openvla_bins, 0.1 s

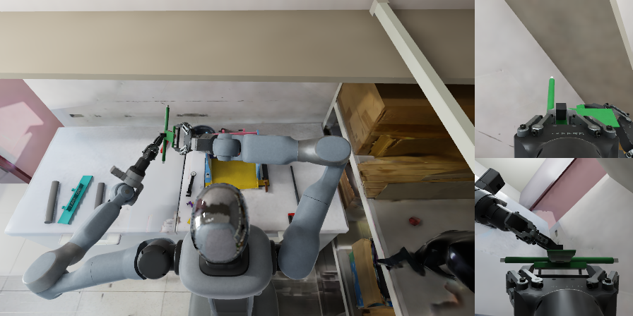R -269 -90 1047, -78 -18 59, 12 -98 -14, 88. L -324 -97 1065, 53 -84 15, 53 19 -83, 18. Camera 1177, -1 -56 -83

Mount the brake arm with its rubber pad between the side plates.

130 128 126 128 128 128 117 128 128 128 128 128 128 0
